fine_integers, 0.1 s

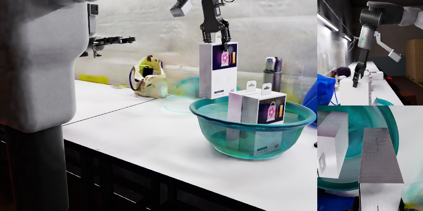R 458 -246 293, 28 -10 -96, 26 96 -2, 50. L 414 95 305, -3 -99 12, -100 2 0, 69. Camera -368 -654 333, 77 59 -25, 61 -80 0
45770,-24610,29278,3745,28241,-856,4967,41383,9550,30473,10980,-11317,12492,6891

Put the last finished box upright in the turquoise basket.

45863,-25052,29072,3858,28228,-861,862,41396,9557,30480,10979,-11320,12487,6970
